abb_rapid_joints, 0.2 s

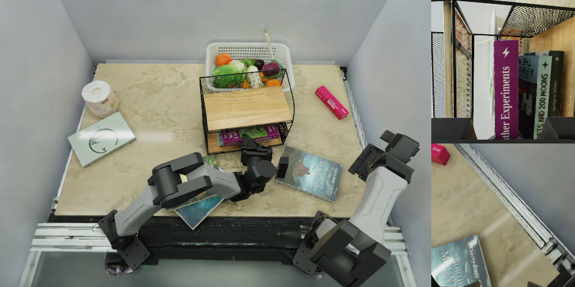R joints -96 58 46 -46 0 0, 173 -448 128, 41 -34 -84, -64 -77 0, 60. L joints -24 132 72 45 -63 73, 328 -83 100, 99 -10 -12, -12 -6 -99, 21. Camera -158 14 939, 49 0 -87, 1 -100 1
T_ROB_R: MoveAbsJ [-95.9,57.5,45.9,-46.0,0.1,0.1], vmax, fine, tool0;
T_ROB_R: g_MoveTo 60.1;
T_ROB_L: MoveAbsJ [-23.9,131.7,72.4,44.6,-62.7,73.0], vmax, fine, tool0;
T_ROB_L: g_MoveTo 20.8;

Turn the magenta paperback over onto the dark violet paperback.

T_ROB_L: MoveAbsJ [-23.4,132.5,71.6,45.6,-61.8,74.2], vmax, fine, tool0;
T_ROB_L: g_MoveTo 0.0;
